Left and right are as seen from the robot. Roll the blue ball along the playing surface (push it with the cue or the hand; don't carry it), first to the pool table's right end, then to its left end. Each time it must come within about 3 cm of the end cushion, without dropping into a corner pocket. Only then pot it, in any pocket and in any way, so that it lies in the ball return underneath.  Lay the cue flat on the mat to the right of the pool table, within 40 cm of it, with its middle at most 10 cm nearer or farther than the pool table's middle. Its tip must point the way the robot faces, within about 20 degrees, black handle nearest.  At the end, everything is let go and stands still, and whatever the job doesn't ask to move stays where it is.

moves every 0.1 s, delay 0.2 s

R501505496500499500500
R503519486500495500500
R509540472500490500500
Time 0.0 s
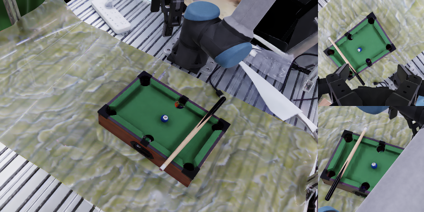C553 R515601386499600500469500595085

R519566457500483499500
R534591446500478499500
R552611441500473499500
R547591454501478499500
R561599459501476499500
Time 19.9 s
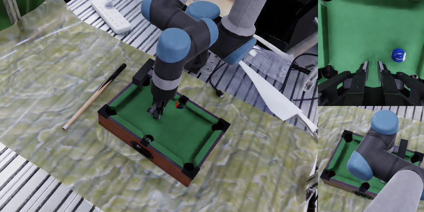C553 R523678375500600500551500586017

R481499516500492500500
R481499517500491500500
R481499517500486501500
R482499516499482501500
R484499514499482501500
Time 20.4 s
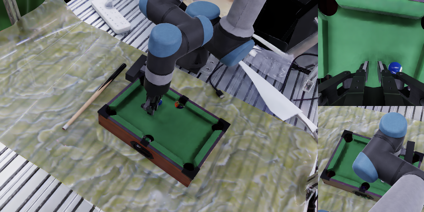C553 R518678379501600500547499588017

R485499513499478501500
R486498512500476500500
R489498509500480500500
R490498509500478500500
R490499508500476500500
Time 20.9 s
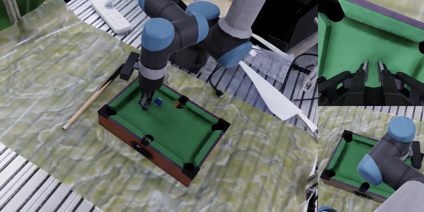C553 R514678383500600500528500596017

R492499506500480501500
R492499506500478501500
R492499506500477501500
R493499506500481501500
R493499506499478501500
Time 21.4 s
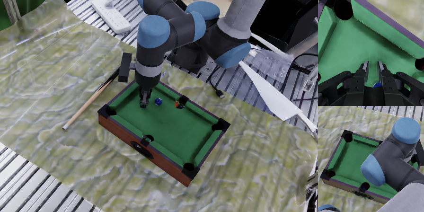C553 R511678385501600500505500600017

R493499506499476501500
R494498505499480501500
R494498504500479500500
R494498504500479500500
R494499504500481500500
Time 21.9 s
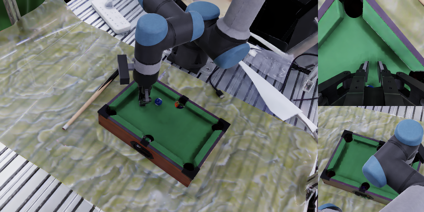C553 R510678387500600500482500598017

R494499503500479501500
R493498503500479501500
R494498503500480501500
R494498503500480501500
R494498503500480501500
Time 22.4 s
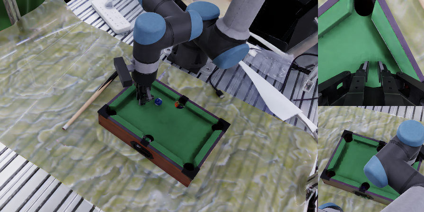C553 R509678387501600500461500592017

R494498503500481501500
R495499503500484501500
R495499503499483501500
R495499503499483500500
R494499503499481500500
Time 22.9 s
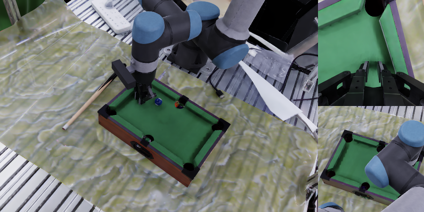C553 R508678388501600500444500583017

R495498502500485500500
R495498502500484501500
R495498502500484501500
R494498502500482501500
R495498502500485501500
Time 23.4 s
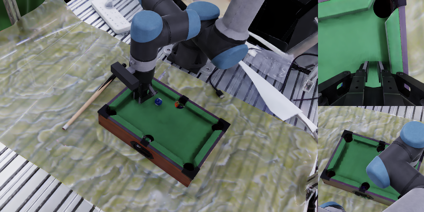C553 R507678389501600500430501572017

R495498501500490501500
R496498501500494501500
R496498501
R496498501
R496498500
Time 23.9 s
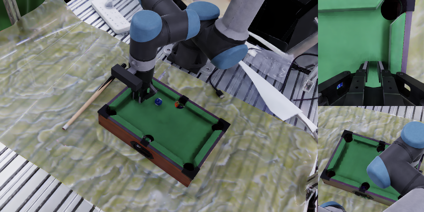C553 R507678389501600500421500561017

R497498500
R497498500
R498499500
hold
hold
